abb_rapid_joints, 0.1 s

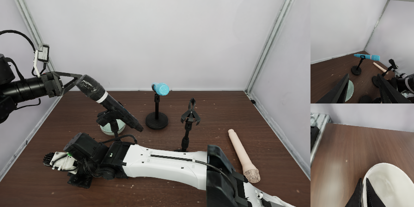R joints 74 160 149 -29 -1 -14, 190 280 61, 20 73 -65, 98 -10 18, 11. L joints -2 72 51 17 52 -20, 362 252 319, 58 -81 -6, -73 -55 40, 63. Camera -86 8 581, 77 -1 -63, -1 -100 0
T_ROB_R: MoveAbsJ [74.3,160.1,149.1,-29.2,-0.8,-14.3], vmax, fine, tool0;
T_ROB_R: g_MoveTo 10.8;
T_ROB_L: MoveAbsJ [-2.1,71.8,50.5,16.9,52.0,-19.6], vmax, fine, tool0;
T_ROB_L: g_MoveTo 62.8;

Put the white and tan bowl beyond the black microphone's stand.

T_ROB_R: MoveAbsJ [74.0,162.9,152.7,-27.7,-1.1,-15.0], vmax, fine, tool0;
T_ROB_R: g_MoveTo 0.0;
T_ROB_L: g_MoveTo 63.5;
